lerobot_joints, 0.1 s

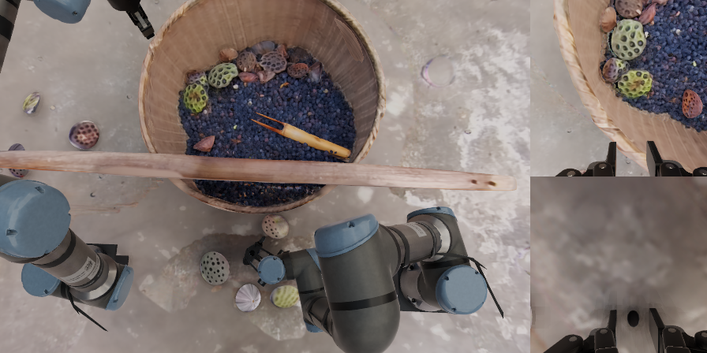R joints 13 -134 -129 -8 90 48, 25 -58 15, 0 -1 -100, 82 -57 0, 32. L joints -101 -109 -63 -96 90 43, 601 273 561, 3 -1 -100, -81 -58 -2, 29. Camera 61 -68 1307, 23 4 -97, 4 -100 -3
{"right_j1.pos": 13.4, "right_j2.pos": -134.1, "right_j3.pos": -128.5, "right_j4.pos": -7.9, "right_j5.pos": 90.4, "right_j6.pos": 48.2, "right_grip.pos": 36, "left_j1.pos": -100.7, "left_j2.pos": -109.2, "left_j3.pos": -62.5, "left_j4.pos": -96.5, "left_j5.pos": 90.0, "left_j6.pos": 43.4, "left_grip.pos": 34}

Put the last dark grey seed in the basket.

{"right_j1.pos": 13.3, "right_j2.pos": -134.3, "right_j3.pos": -128.5, "right_j4.pos": -7.3, "right_j5.pos": 90.3, "right_j6.pos": 48.1, "right_grip.pos": 0, "left_j1.pos": -100.7, "left_j2.pos": -109.2, "left_j3.pos": -62.5, "left_j4.pos": -96.5, "left_j5.pos": 90.0, "left_j6.pos": 43.4, "left_grip.pos": 35}
